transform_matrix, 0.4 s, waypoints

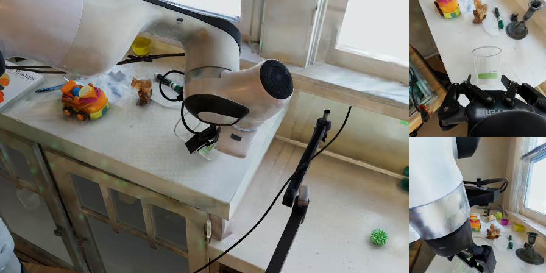R 372 365 44, -39 35 -85, 69 73 -2, 87. Camera 486 -315 756, -12 69 -71, 98 18 0
matrix: -0.611 0.687 -0.393 0.372 0.595 0.726 0.345 0.365 0.523 -0.023 -0.852 0.044; gripper: 0.087

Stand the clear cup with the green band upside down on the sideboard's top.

matrix: -0.629 0.681 -0.375 0.367 0.583 0.733 0.351 0.370 0.514 0.002 -0.858 0.017; gripper: 0.088
